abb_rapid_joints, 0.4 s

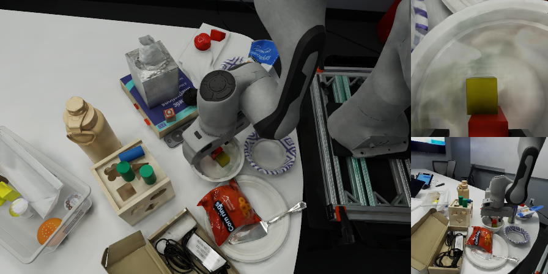R joints -6 24 11 -150 -29 169 -51, 388 80 57, -5 -2 -100, 77 64 -5, 43. Camera 410 420 777, 2 -45 -89, -100 -5 1
MoveAbsJ [-5.7,23.9,11.2,-150.0,-29.3,169.5,-50.8], vmax, fine, tool0;
g_MoveTo 42.9;

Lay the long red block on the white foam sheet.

MoveAbsJ [-4.4,27.3,9.7,-148.0,-30.1,171.5,-50.2], vmax, fine, tool0;
g_MoveTo 43.6;
